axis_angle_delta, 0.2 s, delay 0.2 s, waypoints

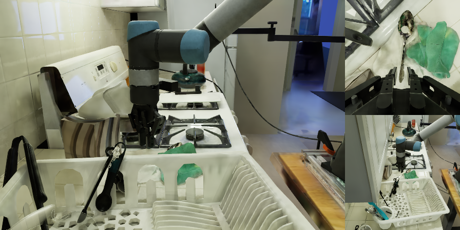R 521 -207 70, 0 0 -100, -51 86 0, 22. Camera 631 474 365, -25 -92 -31, -97 26 0

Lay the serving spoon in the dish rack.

position: -0.2 0.0 -2.9; rotation: 0.01 0.01 -1.00 4.7
